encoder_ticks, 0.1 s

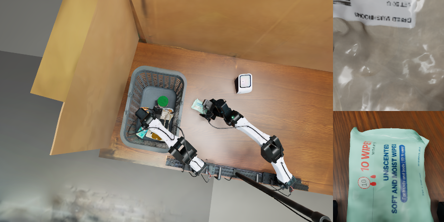R joints 50 147 115 -21 -14 -17, 372 261 15, 21 61 -76, 94 -33 -1, 91. L joints 58 119 88 -65 8 57, 219 541 60, 6 -15 -99, 3 -99 15, 98. Camera 129 475 1315, 14 2 -99, 16 -99 0
2617,3722,3353,1811,1894,1856,91,2706,3400,3049,1311,2135,2697,98

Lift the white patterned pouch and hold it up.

2611,3663,3324,1784,1890,1851,92,2705,3408,3035,1332,2139,2694,99
